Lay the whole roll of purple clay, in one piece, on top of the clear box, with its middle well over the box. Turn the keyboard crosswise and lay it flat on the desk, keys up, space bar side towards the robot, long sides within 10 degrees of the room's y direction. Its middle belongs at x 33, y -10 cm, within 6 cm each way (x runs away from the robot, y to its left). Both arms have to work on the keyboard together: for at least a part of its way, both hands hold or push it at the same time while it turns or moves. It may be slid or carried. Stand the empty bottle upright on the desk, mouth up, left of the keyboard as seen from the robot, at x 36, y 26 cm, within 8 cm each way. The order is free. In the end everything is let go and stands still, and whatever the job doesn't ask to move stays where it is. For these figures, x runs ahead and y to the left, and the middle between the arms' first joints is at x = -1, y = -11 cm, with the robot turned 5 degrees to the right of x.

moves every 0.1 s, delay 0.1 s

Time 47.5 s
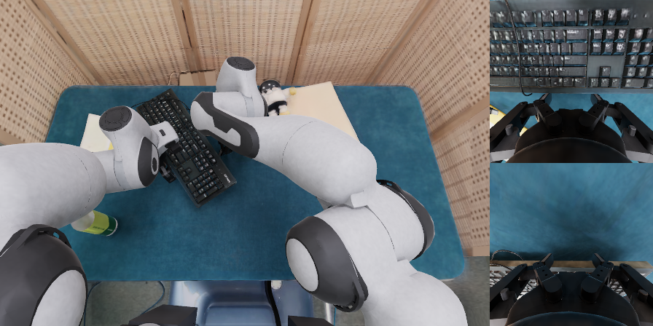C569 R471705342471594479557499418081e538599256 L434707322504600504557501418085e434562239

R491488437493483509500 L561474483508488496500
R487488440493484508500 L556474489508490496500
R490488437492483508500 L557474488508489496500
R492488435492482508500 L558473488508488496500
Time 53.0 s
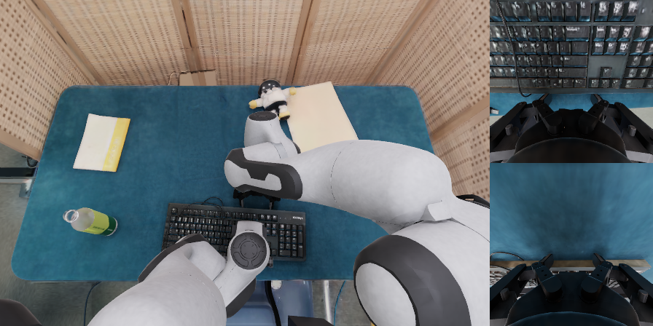C569 R506715292498587452600499493081e553579246 L498716250500600495600500493085e457557217

R501494505 L498490494
R501485504 L498480494
R501477502 L498470494
R504460497 L496452496
R506444493 L493437497
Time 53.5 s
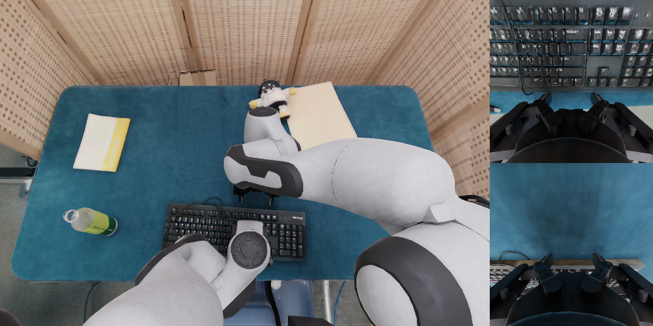C569 R505712295497589454600499493081e553578245 L499713250500600494600500493085e455555214

R518436491 L480432505
R530435490 L468432513
R535448489 L461445515
R535462486 L460458514
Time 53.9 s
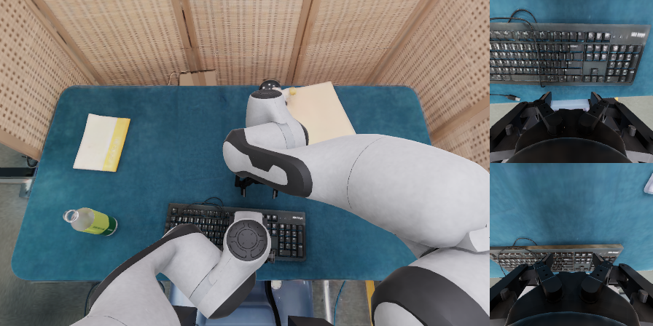C569 R509696297498589454600498493081e553571239 L497697254500600494600500494085e442550203

R524480483499499503500 L470475506
R513492482498499503500 L480486499
R505498482498499503500 L488494495498503501500
R502500483498499503500 L492496494498503501500
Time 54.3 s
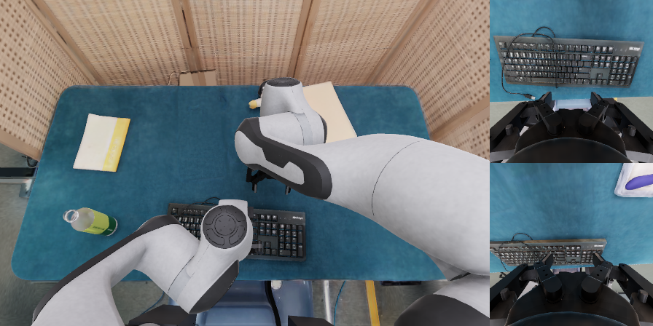C569 R516689297499589454600498493081e555566233 L490690258501600495600499496085e433548196

R502499485498499503500 L493497495498503501500
R502499486499499503500 L493496495498502501500
R503498488 L494496496
R504498492 L495496498
